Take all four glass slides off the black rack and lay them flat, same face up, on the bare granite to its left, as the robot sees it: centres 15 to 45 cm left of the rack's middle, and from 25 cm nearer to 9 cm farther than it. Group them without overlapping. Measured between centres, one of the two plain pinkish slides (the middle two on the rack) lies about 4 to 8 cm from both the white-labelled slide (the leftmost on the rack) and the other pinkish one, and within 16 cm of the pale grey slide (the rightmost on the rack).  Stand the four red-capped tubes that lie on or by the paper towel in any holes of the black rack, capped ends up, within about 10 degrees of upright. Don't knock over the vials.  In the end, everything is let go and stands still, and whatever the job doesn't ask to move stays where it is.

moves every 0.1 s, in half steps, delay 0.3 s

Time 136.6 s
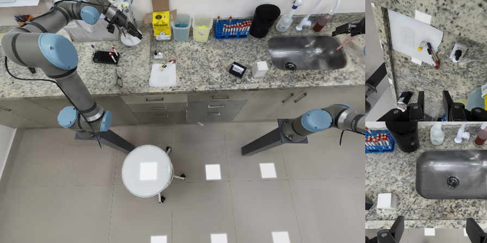C571 R690663421498588547600501501087 L434709464565574484478538590029

hold
L505506502499500503500
L518518508492500512500
L535536514483500523500
L554556518477500536500
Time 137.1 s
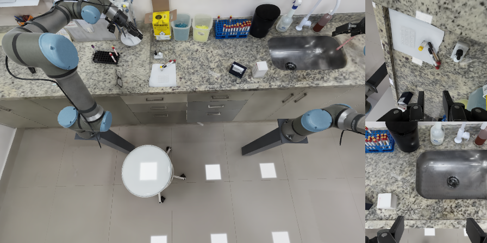C571 R690663421498588547600501501087 L434710464565574484478538590029

L571572518475500548500
L587586516476498556500
L599596514481496563500
L605604507487496567500
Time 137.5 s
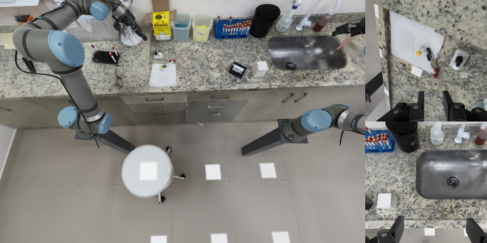C571 R690663421498588547600501501087 L442718467549583475470543585029

L611604499496496570500
L610602491504496567500
L606596481511494562500
L597586478514496555500
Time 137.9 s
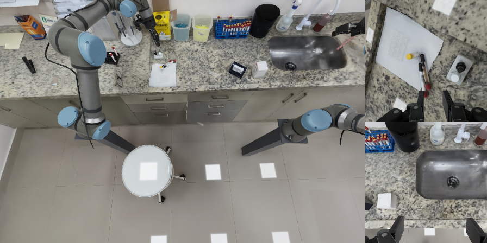C571 R690663421498588547600501501087 L461736469513594467452535580029

L584572475517496545500
L564554478516498532500
L540534483512498519500
L519514493505500507500
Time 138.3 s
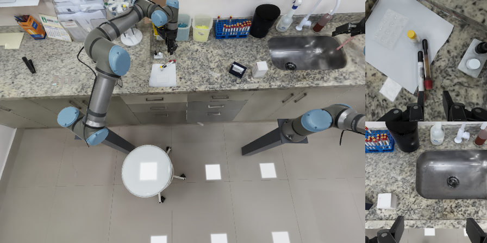C571 R690663421498588547600501501087 L479751466480595475442509581029

L506504498
hold
hold
hold
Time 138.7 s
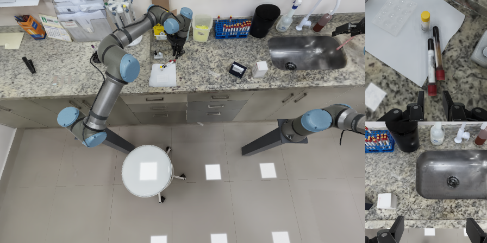C571 R690663421498588547600501501087 L484755464473594480441500581029

L497512497
L494522496500498500500
L494524496
L495518498
L495516498
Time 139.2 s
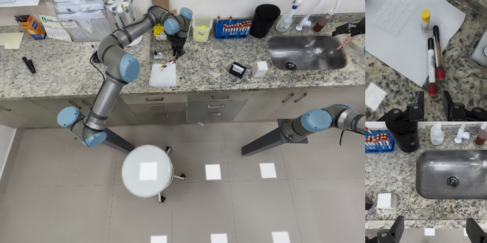C571 R690663421498588547600501501087 L483758463473594480441500581029

L495514498
L497508497
L497508497
L497504497
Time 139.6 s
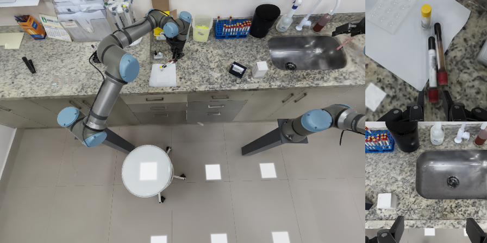C571 R690663421498588547600501501087 L482762463473594479440500580029

L498502501
L498500501
L500500500500500500471
L500500500500500500471
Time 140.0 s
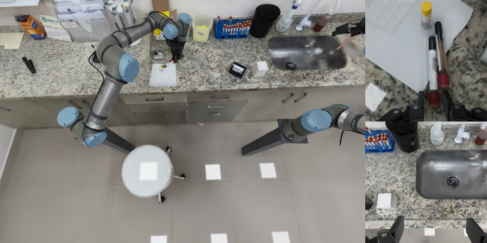C571 R690663421498588547600501501087 L482763462473594479440500580029

L500496500500500500472
L500500500500500500486
L500498500500500500486
L500498500500500500486
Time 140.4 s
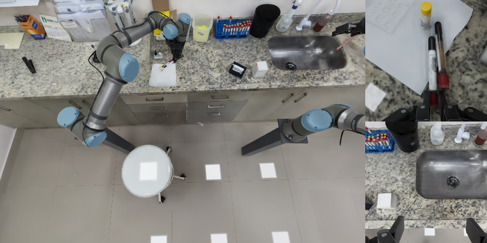C571 R690663421498588547600501501087 L482763462473594479440500580015

L502486499
L502474499
L502464499
L503462497
L503474497
L504486499
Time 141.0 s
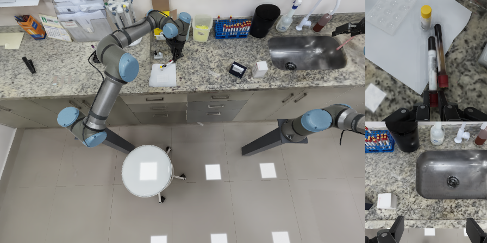C571 R690663421498588547600501501087 L482760462473594479440500580015

hold
hold
hold
hold
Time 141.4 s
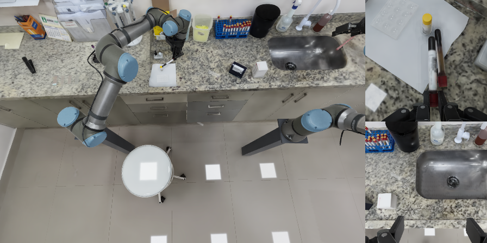C571 R690663421498588547600501501087 L482757462473594479440500580015

L491494504
L461476515496500495490
L414450528492502490490
L367424538487504483490
L329408535486508480490
L300398524486508475490
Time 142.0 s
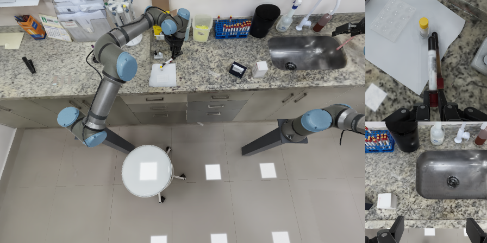C571 R690663421498588547600501501087 L476754464475594477441504580015

L283396503489508470490
L276398478492508467490
L279408453495508463490
L294422430499508464490
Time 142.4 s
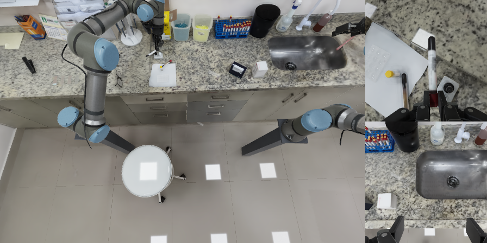C571 R690663421498588547600501501087 L442737468487595470446519582015

L317440413502508465490
L346456404505508468490
L375470406508508471490
L406482416508506476490
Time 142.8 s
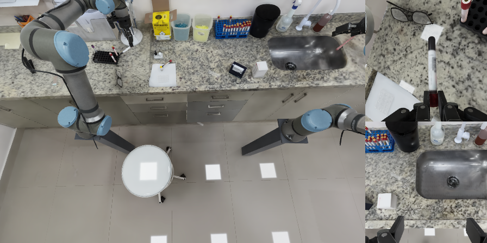C571 R690663421498588547600501501087 L405722457507595468456532584015

L436492432508504482490
L462498457505502490490
L484500480
L496500495
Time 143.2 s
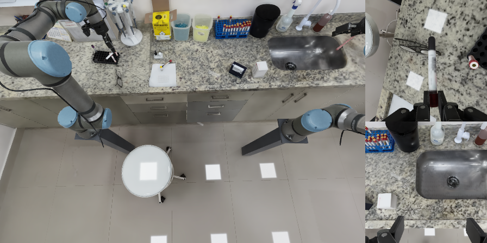C571 R690663421498588547600501501087 L386718442521594472465534587015

hold
hold
hold
L500502500500500496490
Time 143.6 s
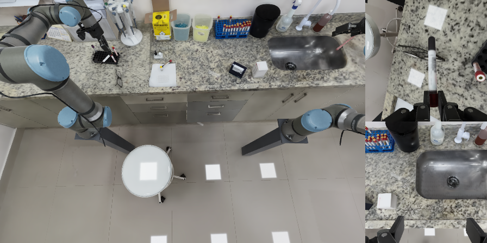C571 R690663421498588547600501501087 L384718439523594473466534588015

L498510501501500487490
L493518505502498471490
L491524510506496459490
L487524518511492449490
L482524526519488442490
L472516538528484438490
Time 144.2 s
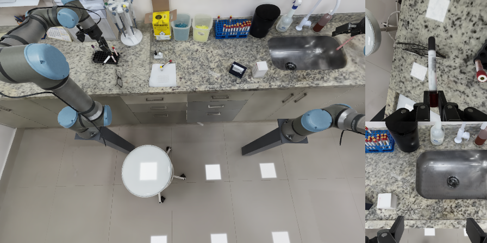C571 R690663421498588547600501501087 L383720440536590474470537588015

L461508549539478438490
L448496556546474442490
L435490559551468449490
L424482559553466459490
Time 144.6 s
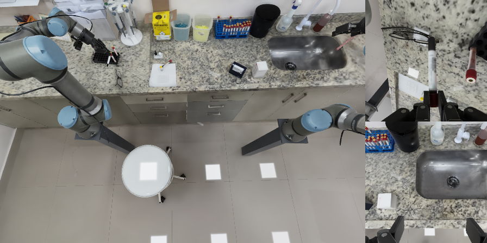C571 R690663421498588547600501501087 L379723446569572492475533591015

L417482553550464468490
L420480543543468477490
L433484532535474485490
L456490519521482492490
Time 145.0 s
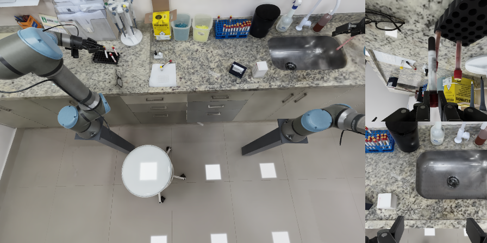C571 R690663421498588547600501501087 L366720456584547528463511592015

L479498508509492496490
L494500502
hold
hold
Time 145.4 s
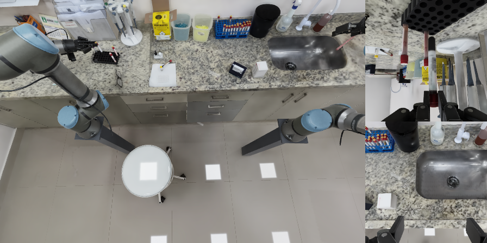C571 R690663421498588547600501501087 L357718461582535546451500587015

hold
L500514500
L500526500
L502536499
L502534499
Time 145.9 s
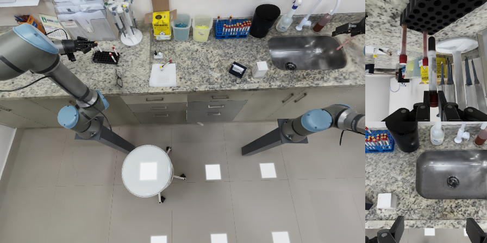C571 R690663421498588547600501501087 L357718461582535545452500587015

L502534499
L502534499
L502536499
L502526499
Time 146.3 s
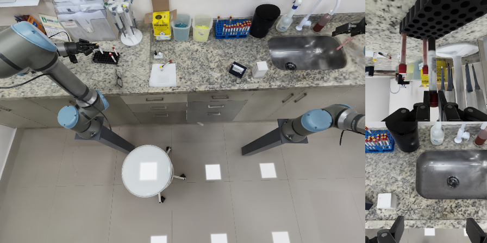C571 R690663421498588547600501501087 L357724461582535545452500588015

L502518499
L502512499
L502514499
L500514500
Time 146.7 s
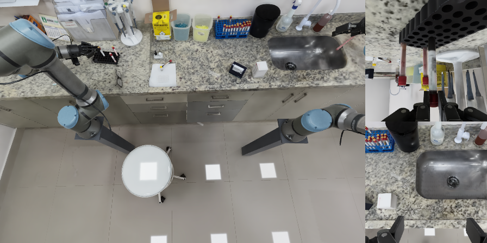C571 R690663421498588547600501501087 L357729461582535545452500588015

L500514500
L500514500
L502516499
L502518499
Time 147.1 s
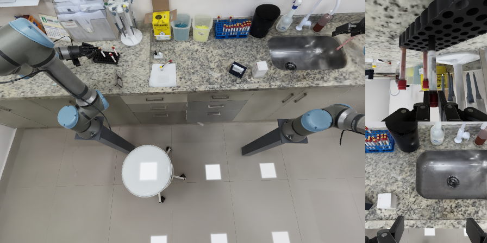C571 R690663421498588547600501501087 L357731461582535545452500588015

L502516499
L500512500
L500508500
L502506499
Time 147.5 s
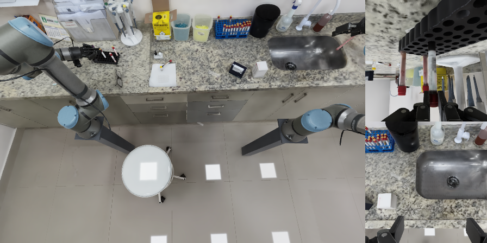C571 R690663421498588547600501501087 L357734461582535545452500588015

L502504499499500498514
L502504499499500498514
L500502500500500500514
L500500500500500500508
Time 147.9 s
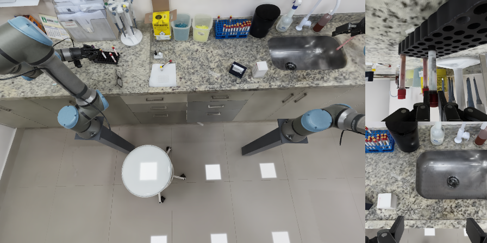C571 R690663421498588547600501501087 L357735461582535545452500588015

L494488496
L491478493
L485470493
L485470493
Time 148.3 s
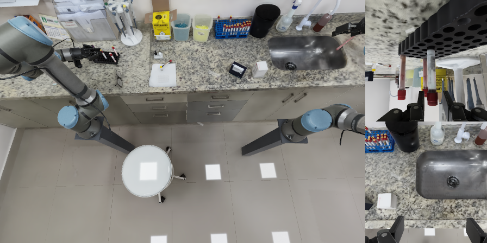C571 R690663421498588547600501501087 L358735460582535545452501588029

L485470493
L485470493
L485470495
L485470493
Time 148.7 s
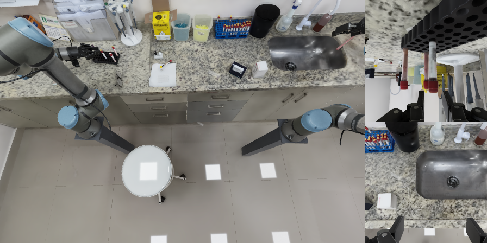C571 R690663421498588547600501501087 L355730459582535545452501588029

L485470493
L485470493
L490480497
L496492500
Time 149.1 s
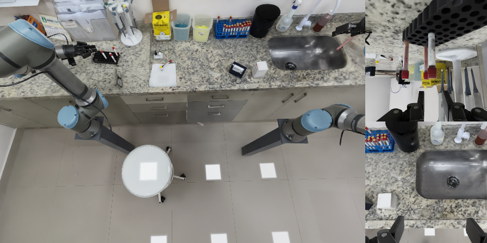C571 R690663421498588547600501501087 L353725458582535545452501588029

L500500500
hold
L506502500498502501500
L523504498493508503500
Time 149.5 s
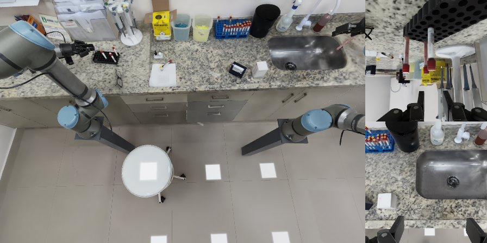C571 R690663421498588547600501501087 L351722457582535545452501588029

L549508499482518504500
L572514498473528508500
L592518495464534512500
L607522489458540518500
L619524487452542525500
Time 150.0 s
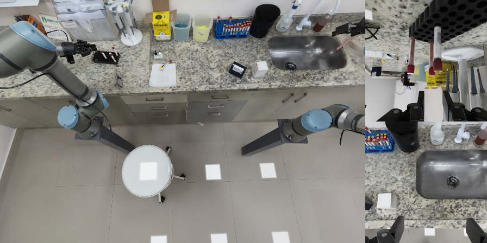C571 R690663421498588547600501501087 L359723457585540534460508591029

L627526484453542533500
L630524481454540541500
L632522480459538550500
L630520481465536554500
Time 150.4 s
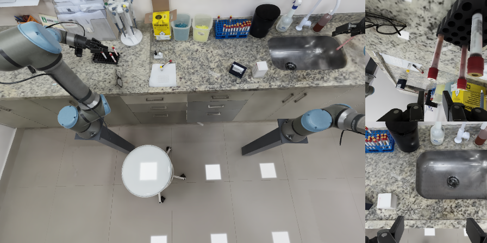C571 R690663421498588547600501501087 L379727455582557498481530593029

L630518481473532557500
L626512482483526556500
L621508482491520555500
L611502484498516550500
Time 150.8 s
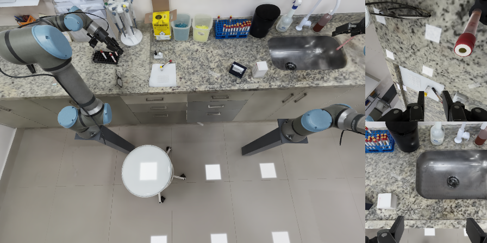C571 R690663421498588547600501501087 L403731451556576467489547588029

L601500485502514544500
L585498487505510537500
L567498490505508526500
L541498495504504516500
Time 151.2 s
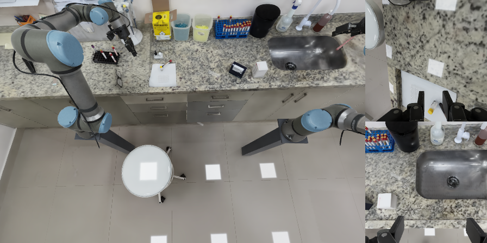C571 R690663421498588547600501501087 L423731448525588459484546588029

L519500499502502506500
L504502500
hold
hold
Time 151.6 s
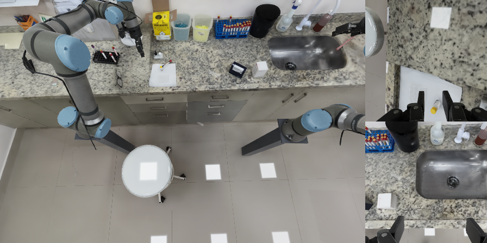C571 R690663421498588547600501501087 L432731446513591460482541589029

hold
L505502502500498504500
L517508511500494511500
L534520523500490522500
L552532536499484530500
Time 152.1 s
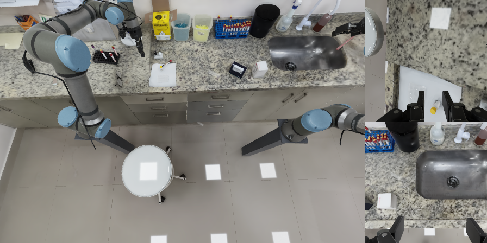C571 R690663421498588547600501501087 L432731447513591461482541589029

L569544542500480539500
L583552544504476544500
L593562537509476546500
L599566531513474546500
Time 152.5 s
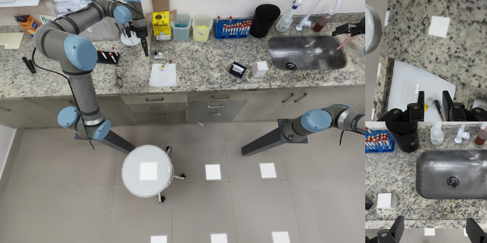C571 R690663421498588547600501501087 L441736452501592461467537587029

L600568522516476543500
L595566513517476539500
L581560506516480532500
L565548501516484524500
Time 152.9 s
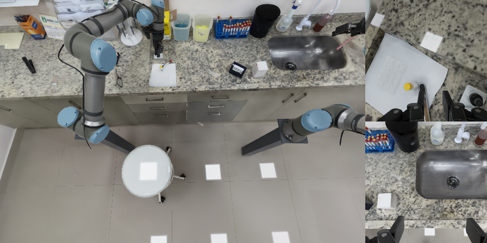C571 R690663421498588547600501501087 L458746458480592466446518582029

L540532500510492515500
L519516499505496507500
L504506499
hold
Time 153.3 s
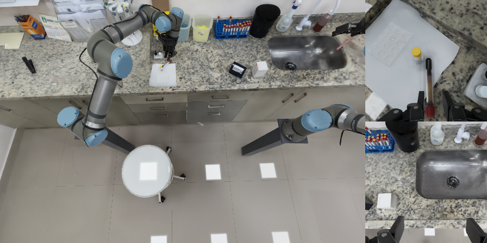C571 R690663421498588547600501501087 L471755459468591473436501577029

hold
hold
hold
L497510497
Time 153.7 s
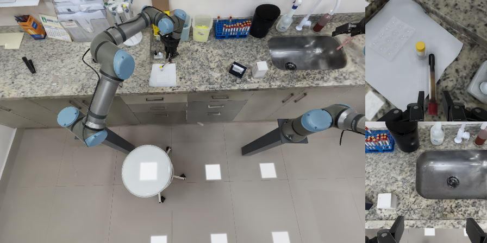C571 R690663421498588547600501501087 L471756459468591473436500577029

L493518494
L491520493
L492516495
L492516497
L493516498
L493514498
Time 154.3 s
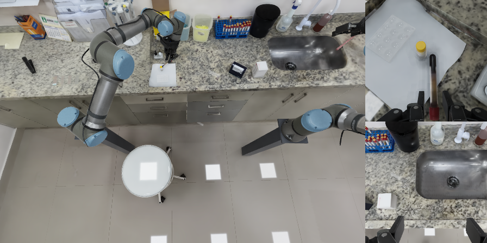C571 R690663421498588547600501501087 L470759458468591472436500576029

L493512498
L495506498
L497504499
hold
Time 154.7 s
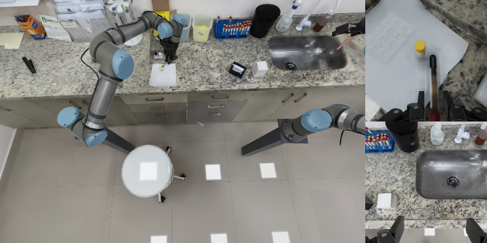C571 R690663421498588547600501501087 L469762457468591472436500576029

L498502501500502500472
L498500501500502500472
L498500501500502500472
L500500500500500500487
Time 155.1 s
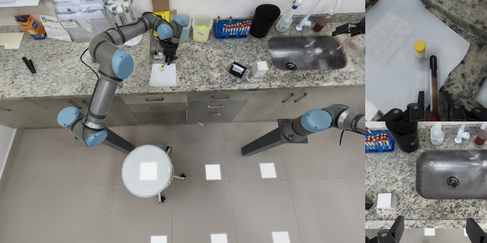C571 R690663421498588547600501501087 L469763457468591473436500577029

L500500500500500500491
L500500500500500500491
L500488500500500500491
L500476500
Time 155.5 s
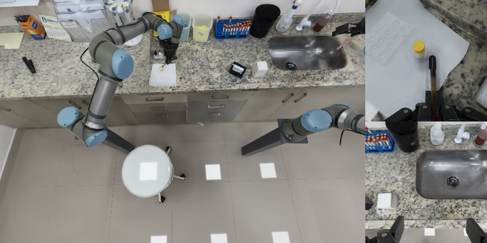C571 R690663421498588547600501501087 L468763457467591473436500577010

L501464502
L501468502
L501480502
L500492500
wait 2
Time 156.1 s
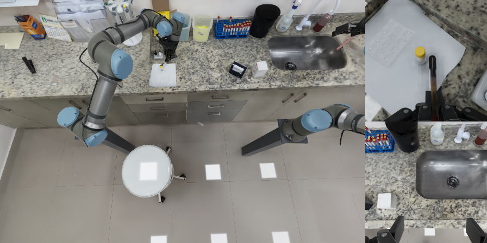C571 R690663421498588547600501501087 L468758457467590473436500577010

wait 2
L493494503
L471482507496500495491
L438466511491500486491
L404448513487500477491
L378434510485500471491
L357424501485500465491
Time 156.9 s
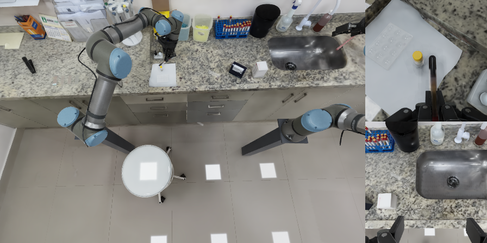C571 R690663421498588547600501501087 L464755458470591471436504577010

L343422487487502460491
L337422470491502454491
L339426452498502449491
L347432434502500448491
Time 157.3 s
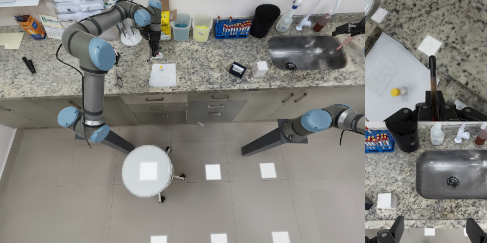C571 R690663421498588547600501501087 L440742458489592462439524576010

L361442420510502447491
L379456411515502449491
L400470410520500452491
L421480410522500457491
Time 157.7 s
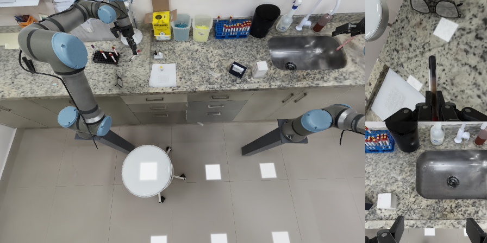C571 R690663421498588547600501501087 L412730447518591462451541576010

L441490418524498463491
L458498428527500469491
L472506442523498476491
L482506458519500482491
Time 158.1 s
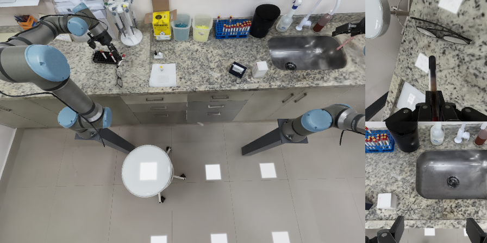C571 R690663421498588547600501501087 L396725431543587474463543583010

L490506474511498489491
L496502491505500496491
hold
hold
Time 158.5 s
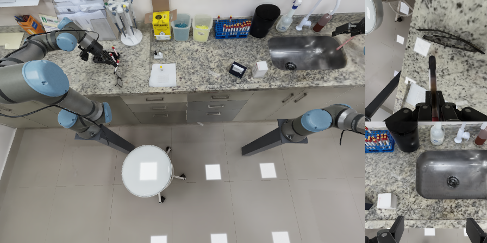C571 R690663421498588547600501501087 L392726422554583485467536587010

hold
hold
L494506513503496497491
L476514545512486487491
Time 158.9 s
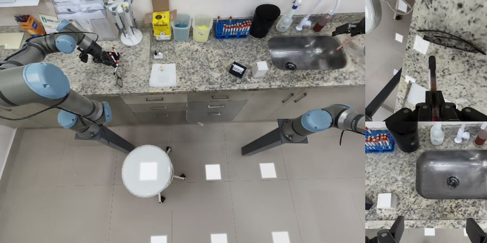C571 R690663421498588547600501501087 L392726422553583486467536587010

L445526587524470474491
L409532620538458464491
L375528633550450464491
L346514624558446467491
L329500603562446472491
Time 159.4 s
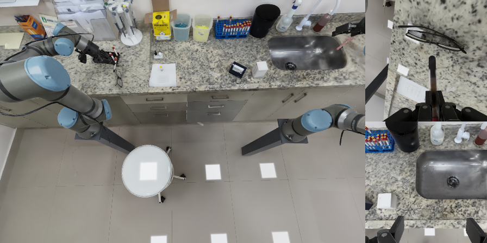C571 R690663421498588547600501501087 L384729435565576505458530586010

L333488574559450480491
L359484545549460488491
L407486520530474495491
L456494508515488499491
